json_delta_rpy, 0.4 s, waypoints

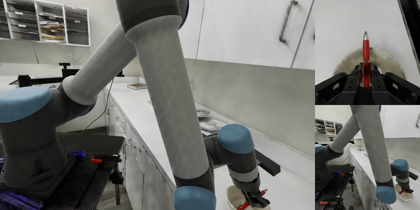R 668 12 59, 46 16 -87, 32 -95 -1, 12. Camera 338 -369 490, 1 95 -32, 100 1 7

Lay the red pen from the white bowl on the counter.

{"arm": {"position": {"x": 2.5, "y": 11.5, "z": 53.3}, "rotation": {"roll": -7.4, "pitch": 19.9, "yaw": -0.9}, "grip": 0.00}}
